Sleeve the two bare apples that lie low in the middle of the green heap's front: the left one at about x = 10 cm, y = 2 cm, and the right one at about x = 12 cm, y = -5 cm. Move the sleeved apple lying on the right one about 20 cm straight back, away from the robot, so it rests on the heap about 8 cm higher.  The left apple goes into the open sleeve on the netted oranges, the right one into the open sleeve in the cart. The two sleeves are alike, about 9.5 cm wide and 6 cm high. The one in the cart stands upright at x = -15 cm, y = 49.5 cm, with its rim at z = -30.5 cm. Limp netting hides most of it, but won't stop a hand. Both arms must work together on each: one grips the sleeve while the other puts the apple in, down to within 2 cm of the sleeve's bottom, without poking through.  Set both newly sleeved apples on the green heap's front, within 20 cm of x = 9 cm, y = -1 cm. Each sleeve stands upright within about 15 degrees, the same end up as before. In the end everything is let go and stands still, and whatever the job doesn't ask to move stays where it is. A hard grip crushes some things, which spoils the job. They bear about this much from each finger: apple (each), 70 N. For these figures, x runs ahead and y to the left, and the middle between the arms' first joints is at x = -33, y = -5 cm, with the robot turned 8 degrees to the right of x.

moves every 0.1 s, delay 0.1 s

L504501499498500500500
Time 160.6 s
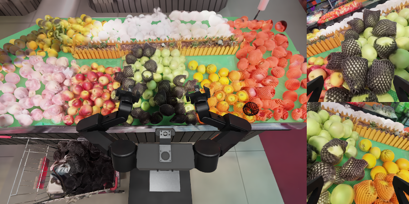C563 R563731392497533594596473512099e632743331 L457728392504529595594530487099e388741334

L508503499495500500500
L519500499491501498500
L531501498487502497500
L542501496482504501500
L546507493476503501500e551381548
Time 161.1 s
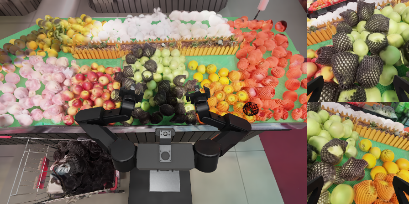C563 R563731392497533594596473512099e632743331 L465730391507547588597519482099e395722346

L556506491473504501500e562411544
L559495494479505501500
L551506496475501497500
L549503501477499496500
L545507505481500497500
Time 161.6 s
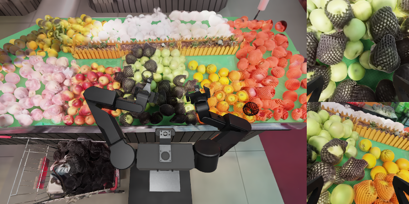C563 R563731392497533594596473512099e632743331 L488735385511582557595508471099e416695361

L541514507482500498500
L528526507483498500500
L522533508487498502500
L514527505490499502500e517508508
L510520503493499502500e512501504
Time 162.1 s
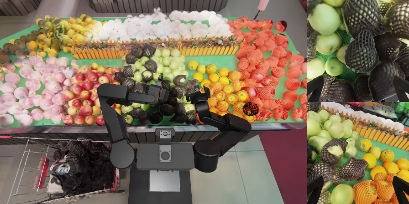C563 R563731392497533594596473512099e632743331 L504744387512593534595499470099e429698368

L503508505
L503502504
L502501502
L502501502
L502501502
L502501501
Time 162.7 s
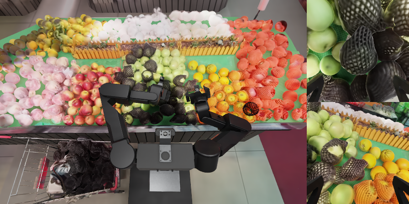C563 R563731392497533594596473512099e632743331 L505747388510595530595499470099e431699369

L501501501
hold
hold
hold
hold
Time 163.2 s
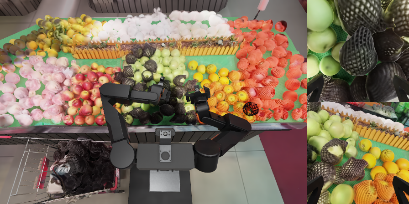C563 R563731392497533594596473512099e632743331 L505748388509595530596500470099e432699370

hold
L500504501
L500509502
L500519503
L500528503
L500535502497499500500e501517503
L501533504e502515502
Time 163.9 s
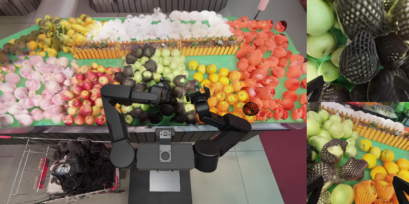C563 R563731392497533594596473512099e632743331 L506753390510594532595500470099e432703370

L500527504
L502527505
L501527502
L501523502
L501518502
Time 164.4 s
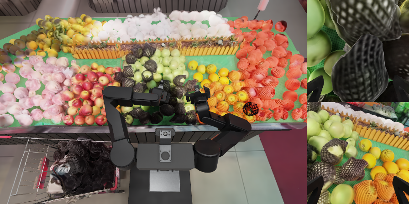C563 R563731392497533594596473512099e632743331 L506764393510594532596500471099e433709371

L501517501
L501513499
L501509497
L501506497
L501505497
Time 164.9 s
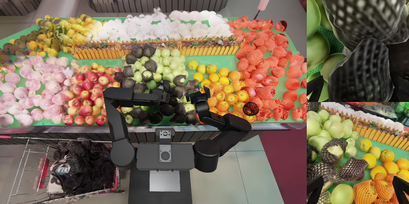C563 R563731392497533594596473512099e632743331 L507768395509595531596500471099e433712371

L500505497
L500506497
L500505498
L500503498
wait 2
L500500499500501500494
L500500499500501500494
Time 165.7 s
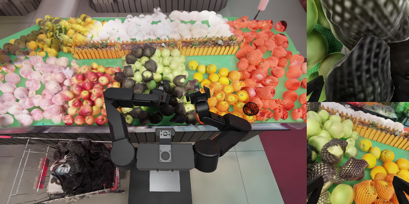C563 R563731392497533594596473512099e632743331 L507769394510595530596500471098e434713371

L499500500500500500488
L499500500500500500488
L499500500500500500488
L499500500500500500488
L500500500500500500488
